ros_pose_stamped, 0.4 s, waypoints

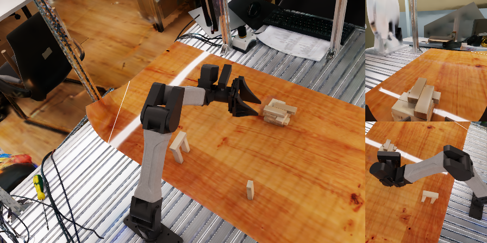R 530 -34 65, 37 -93 -9, -93 -37 1, 53. Camera -165 -516 1002, 41 53 -74, 63 -76 -19
pose: {position: {x: 0.5303, y: -0.0342, z: 0.0651}, orientation: {x: 0.614, y: -0.410, z: 0.555, w: 0.382}}
gripper: {position: 0.0526}

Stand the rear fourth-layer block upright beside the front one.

pose: {position: {x: 0.5391, y: -0.0307, z: 0.0694}, orientation: {x: 0.603, y: -0.417, z: 0.560, w: 0.385}}
gripper: {position: 0.0523}
